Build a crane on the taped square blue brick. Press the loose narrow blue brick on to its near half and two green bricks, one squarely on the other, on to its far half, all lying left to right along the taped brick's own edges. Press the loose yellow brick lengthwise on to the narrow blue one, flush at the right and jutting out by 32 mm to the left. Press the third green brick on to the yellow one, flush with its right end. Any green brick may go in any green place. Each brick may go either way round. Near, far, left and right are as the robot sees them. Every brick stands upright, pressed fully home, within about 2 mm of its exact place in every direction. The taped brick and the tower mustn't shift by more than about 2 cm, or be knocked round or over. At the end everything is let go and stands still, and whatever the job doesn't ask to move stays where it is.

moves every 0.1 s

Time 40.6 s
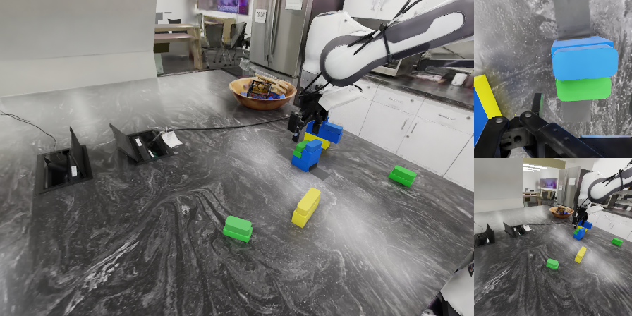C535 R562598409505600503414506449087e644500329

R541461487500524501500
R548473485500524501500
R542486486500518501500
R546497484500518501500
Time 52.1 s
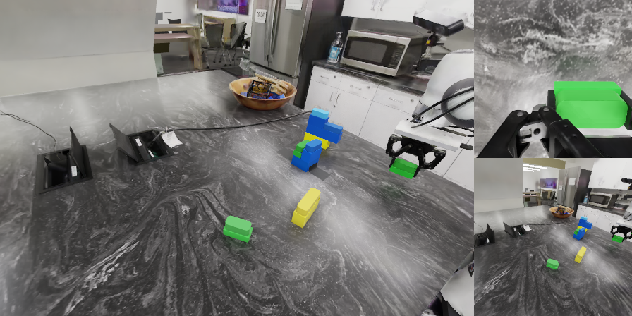C535 R635614389502600500426502567063e679504287

R451470515500475503490
R459481512499480502490
R459487514498480501490
R456490517498479501490
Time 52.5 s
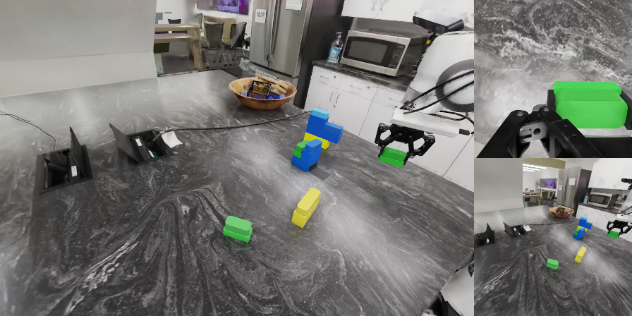C535 R624606392501600502414499551063e680503291

R460493516497481501490
R457492518497481500490
R455491519497479500490
R460493517498482500490
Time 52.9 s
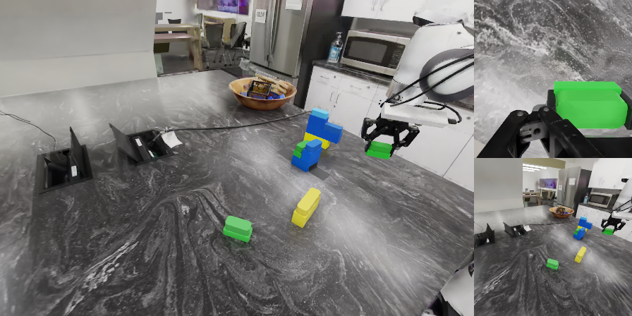C535 R614602396501600502406500534063e677501299

R457492517498481500490
R455492518497480500490
R459493516497482501490
R457492517497481501490
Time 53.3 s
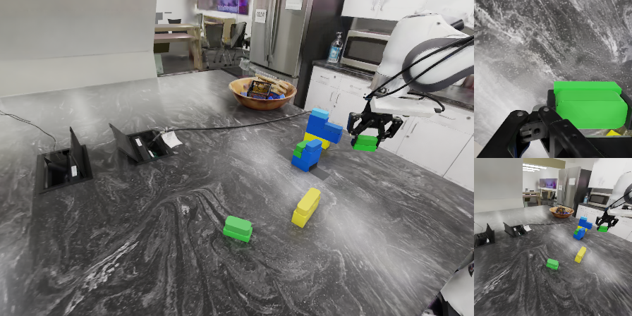C535 R603599400501600502401500516063e672499306

R454492519498479500490
R459493517498482500490
R456493517498481500490
R454492518498480500490
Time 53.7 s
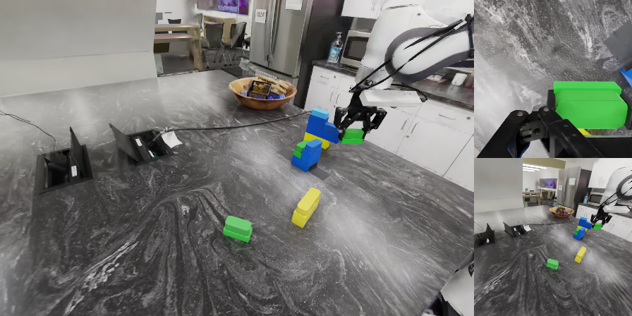C535 R593595404501600502400501498063e667498312

R459494517498482501490
R456494518498481501490
R453494519498480500490
R459496516498482500490
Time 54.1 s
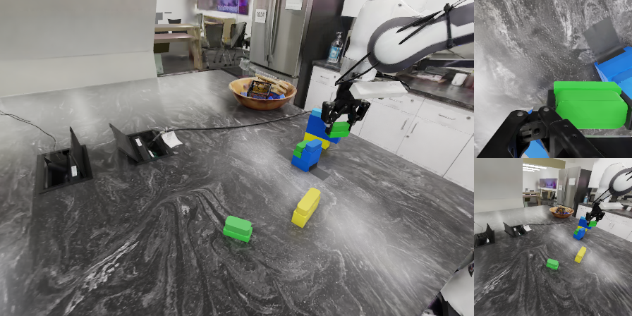C535 R583592407500600502402501480063e660497318

R455497517498481500490
R452499518498480500490
R457500516498482500490
R453505515498481500490
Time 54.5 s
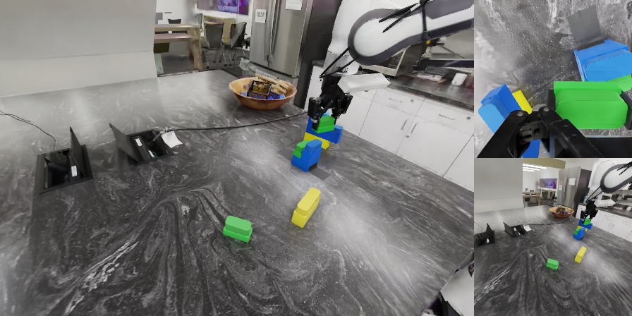C535 R572589410501600502407501463063e653498323

R452510513498480500490
R457512511498482501490
R468519506498484500490
R480523502498486500490
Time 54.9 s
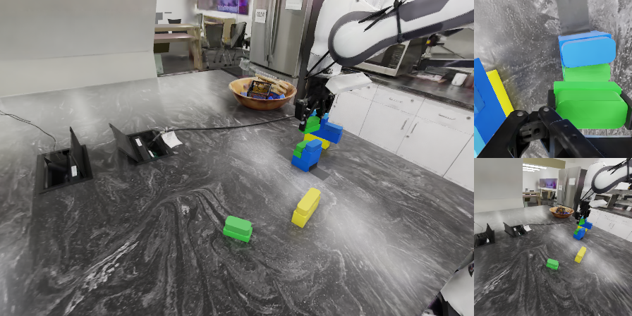C535 R563592412501600501415502448063e646500328

R487525499498487501490
R489523499499489502490
R490519500500491503490
R493518499500494503490
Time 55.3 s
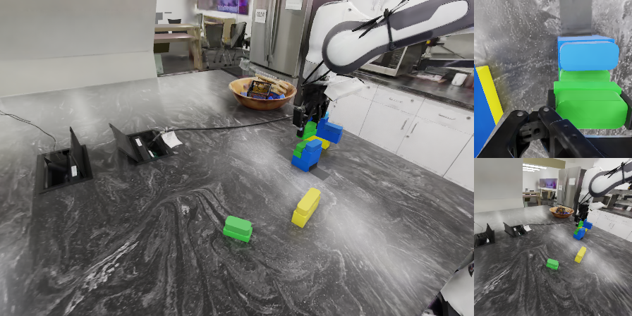C535 R562596411503600500420502440063e644500329

R495517498500496503490
R496517497500497503490
R497517497500497503490
R497517496500497503490
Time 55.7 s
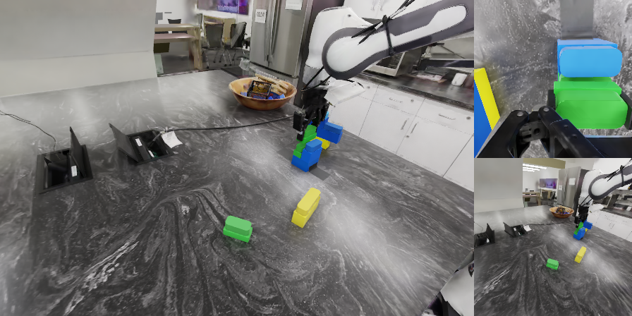C535 R562599410503600500421502439063e644500329

R497515497500497503490
R496512498500497503490
R496509499500497503490
R495507499500498503490
